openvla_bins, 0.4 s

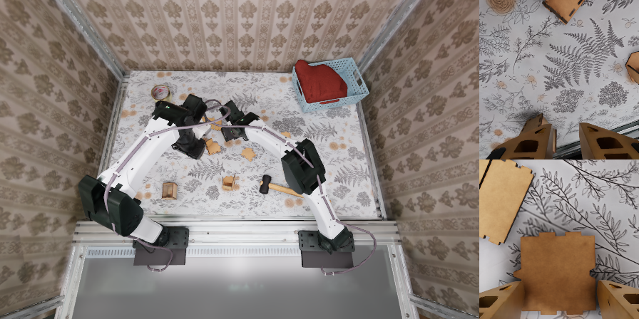R -29 -125 927, -19 -6 98, 89 -43 15, 50. L -162 -23 740, -1 33 94, 90 42 -14, 19. Camera 850, 1 -33 -94

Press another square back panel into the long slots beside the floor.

129 120 109 128 128 129 165 128 128 128 128 128 128 53
